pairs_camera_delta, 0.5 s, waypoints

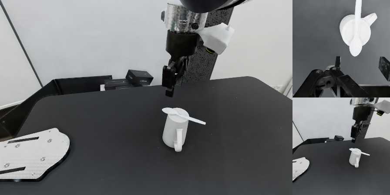R 84 -27 436, -1 79 62, -51 52 -68, 66. Camera 463, 2 -79 -61

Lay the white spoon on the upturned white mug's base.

position x=+0 y=-18 z=-20 rotation rx=-0.6 ry=-0.4 rz=+0.5 grip=-1
